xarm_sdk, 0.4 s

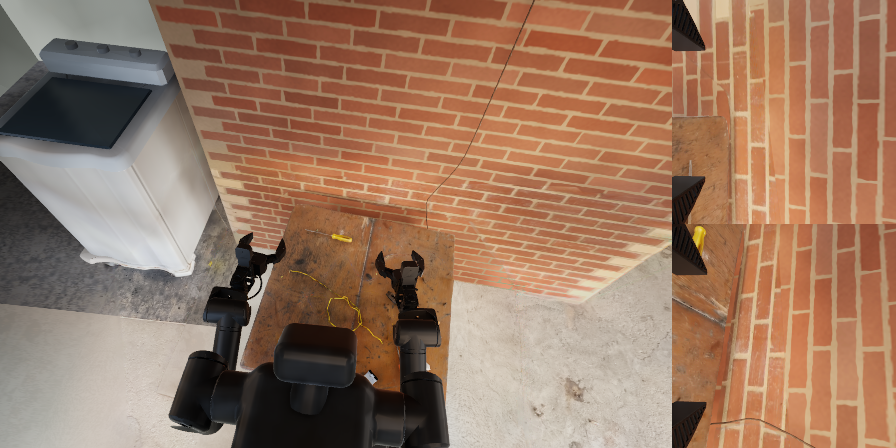R 582 -224 157, 94 16 -29, 15 -99 -3, 108. L 593 239 160, 96 -12 -27, -13 -99 0, 108. Camera -118 -45 1323, 56 3 -83, 9 -100 2
right.set_servo_cartesian([581.7, -224.0, 157.1, -173.8, -72.8, 2.9])
right.set_gripper_position(850)
left.set_servo_cartesian([593.4, 239.4, 159.7, 179.4, -74.4, -6.6])
left.set_gripper_position(850)

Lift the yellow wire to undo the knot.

right.set_servo_cartesian([561.8, -204.6, 148.0, -186.7, -63.5, 21.7])
right.set_gripper_position(737)
left.set_servo_cartesian([580.4, 237.8, 152.8, 186.8, -67.4, -20.4])
left.set_gripper_position(748)
